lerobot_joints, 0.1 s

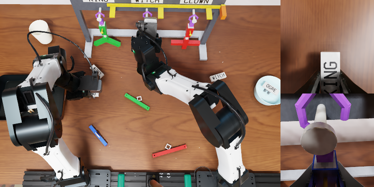R joints 40 122 78 28 38 11, 521 26 172, 98 -2 -22, -2 -100 -3, 23. L joints 11 111 68 -54 25 103, 317 242 36, -2 -43 -90, -100 0 2, 22. Camera 10 43 892, 34 1 -94, 1 -100 0
{"right_j1.pos": 39.6, "right_j2.pos": 122.3, "right_j3.pos": 78.5, "right_j4.pos": 28.2, "right_j5.pos": 38.4, "right_j6.pos": 11.3, "right_grip.pos": 26, "left_j1.pos": 10.6, "left_j2.pos": 110.8, "left_j3.pos": 68.0, "left_j4.pos": -54.3, "left_j5.pos": 25.0, "left_j6.pos": 102.5, "left_grip.pos": 24}

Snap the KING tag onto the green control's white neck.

{"right_j1.pos": 39.4, "right_j2.pos": 123.6, "right_j3.pos": 77.9, "right_j4.pos": 29.1, "right_j5.pos": 37.2, "right_j6.pos": 11.1, "right_grip.pos": 7, "left_j1.pos": 10.8, "left_j2.pos": 108.0, "left_j3.pos": 69.8, "left_j4.pos": -57.7, "left_j5.pos": 25.1, "left_j6.pos": 102.6, "left_grip.pos": 6}
